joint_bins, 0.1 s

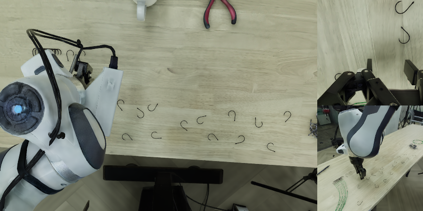R joints 5 44 12 -110 -17 152 -49, 573 180 33, -3 0 -100, -98 22 3, 54. Camera 645 -10 751, -15 2 -99, 1 -100 -2

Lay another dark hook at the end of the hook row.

128 124 127 118 125 133 130 156
